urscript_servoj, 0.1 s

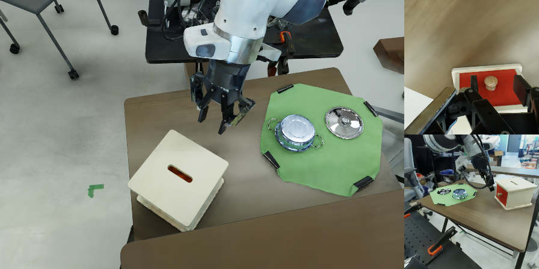R joints 23 31 -27 -127 16 174 22, 620 -89 111, 31 -18 -93, 59 81 4, 50. Camera 924 -115 642, -46 1 -89, 0 100 1
servoj([0.3979, 0.5387, -0.4676, -2.2250, 0.2823, 3.0436, 0.3887])
rq_move(112)

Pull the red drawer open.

servoj([0.4434, 0.5783, -0.5084, -2.2223, 0.2459, 3.1102, 0.3801])
rq_move(111)
